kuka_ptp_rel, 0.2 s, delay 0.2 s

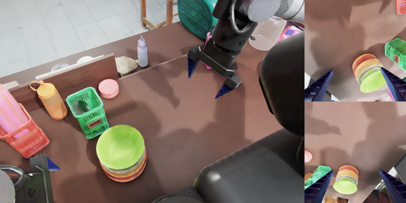R joints -85 -61 48 -106 -100 93 48, 355 -98 244, 4 17 -98, -94 -33 -9, 103. L joints 109 92 95 -122 123 47 10, 268 389 173, 26 -21 -94, 95 -14 29, 103. Camera 25 242 783, 52 -26 -81, -44 -90 0

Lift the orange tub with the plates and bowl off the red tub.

R: PTP_REL {A1 0.79, A2 0.79, A3 0.43, A4 0.20, A5 -0.33, A6 -1.69, A7 2.27}
L: PTP_REL {A1 0.27, A2 0.95, A3 -0.03, A4 1.07, A5 0.99, A6 0.43, A7 -1.44}
